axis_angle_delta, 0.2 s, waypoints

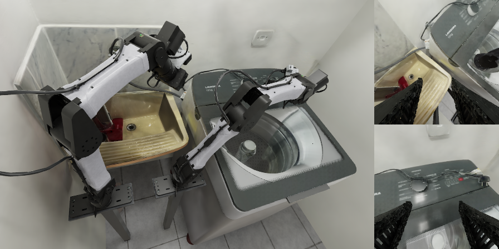R 238 -630 443, 84 -24 -48, -29 -96 -2, 89. L 268 -169 486, 42 -48 -77, -76 -65 0, 56. Camera -255 15 904, 58 -30 -76, -29 -94 15

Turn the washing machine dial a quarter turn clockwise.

right position: 2.9 0.5 -1.5; rotation: 0.36 0.16 0.92 3.6; gripper: 9.0
left position: 0.2 3.7 -1.0; rotation: 0.30 0.73 0.62 5.2; gripper: 5.6
